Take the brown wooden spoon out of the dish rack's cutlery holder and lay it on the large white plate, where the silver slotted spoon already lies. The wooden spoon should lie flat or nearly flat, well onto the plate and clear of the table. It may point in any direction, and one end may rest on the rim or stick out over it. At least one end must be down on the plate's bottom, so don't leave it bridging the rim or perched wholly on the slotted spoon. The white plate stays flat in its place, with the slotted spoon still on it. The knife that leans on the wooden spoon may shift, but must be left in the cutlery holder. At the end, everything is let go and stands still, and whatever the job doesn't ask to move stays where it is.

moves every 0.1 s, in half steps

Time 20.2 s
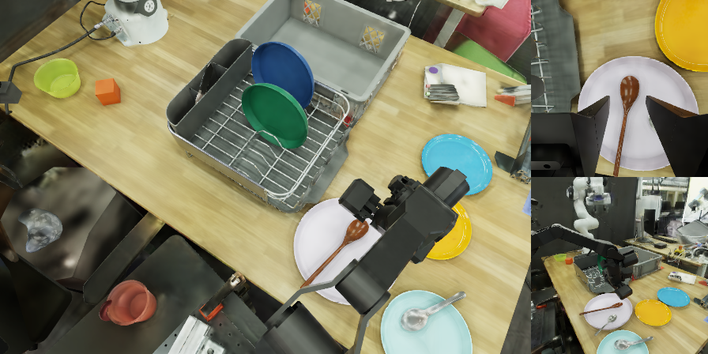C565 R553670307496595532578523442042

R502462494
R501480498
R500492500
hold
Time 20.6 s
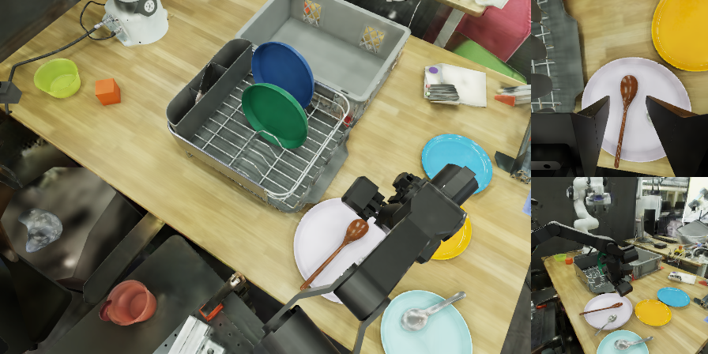C565 R553667306496595532578523441042

hold
hold
hold
hold
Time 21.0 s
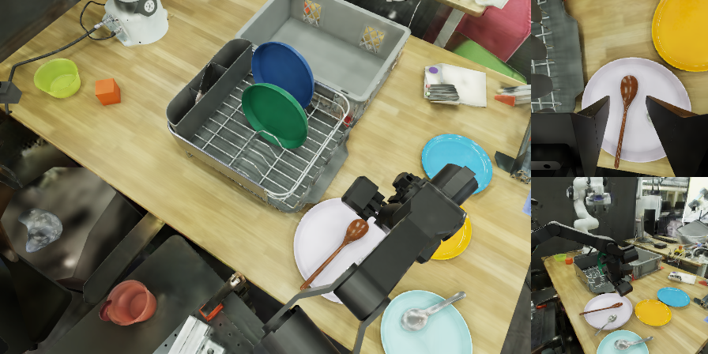C565 R553667306496595532578523441042

hold
hold
hold
hold
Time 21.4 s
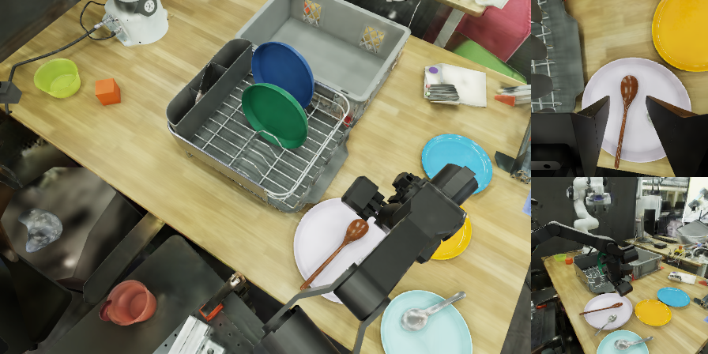C565 R553667306496595532578523441042

hold
hold
hold
hold
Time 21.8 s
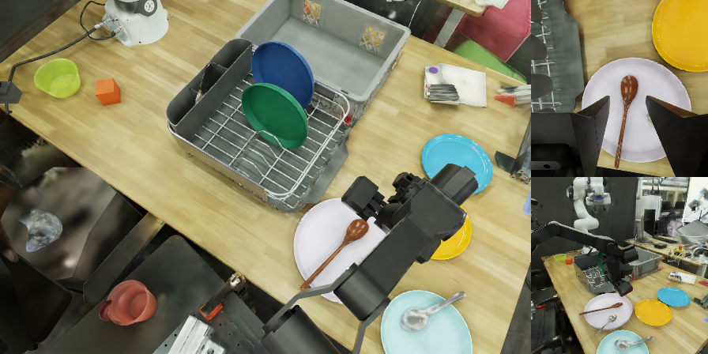C565 R553667306496595532578523441042

done
